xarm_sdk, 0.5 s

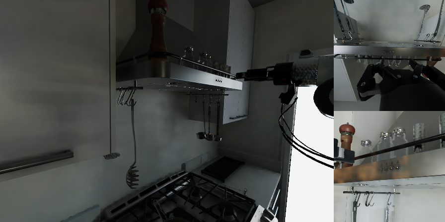R 399 158 781, 95 31 1, -31 95 0, 86. Camera -4 684 693, 89 -45 -9, -45 -89 2
arm.set_servo_cartesian([398.9, 157.6, 780.8, -28.0, 89.7, -9.8])
arm.set_gripper_position(845)

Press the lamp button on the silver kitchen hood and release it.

arm.set_servo_cartesian([397.8, 157.4, 779.1, -68.5, 89.7, -50.3])
arm.set_gripper_position(850)
